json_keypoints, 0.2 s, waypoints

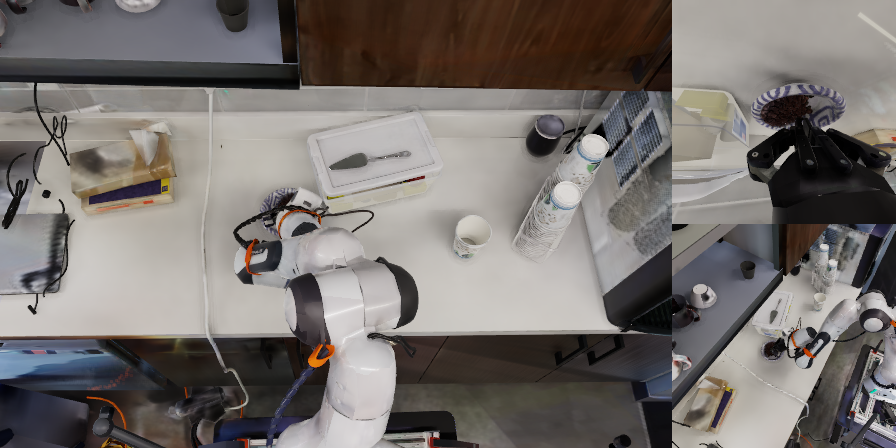R 648 145 50, 61 20 -76, -32 95 0, 8. Camera -71 17 1384, 45 -1 -89, -2 -100 0
{"arm": {"points": [574.7, 120.2, 142.2, 652.5, 131.4, 50.4, 643.6, 158.1, 50.4]}}

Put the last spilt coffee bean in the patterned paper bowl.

{"arm": {"points": [572.6, 120.0, 142.1, 648.9, 134.9, 50.1, 642.5, 153.9, 50.1]}}
